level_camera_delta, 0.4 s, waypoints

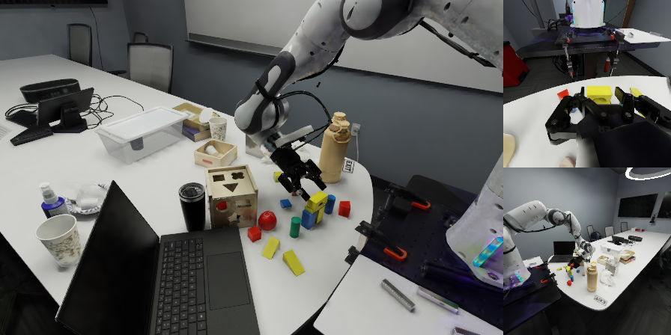R 201 496 644, 60 43 -68, -75 0 -66, 74. Camera 609, 1 54 84, 100 -2 0

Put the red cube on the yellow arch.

R454445472533507524501
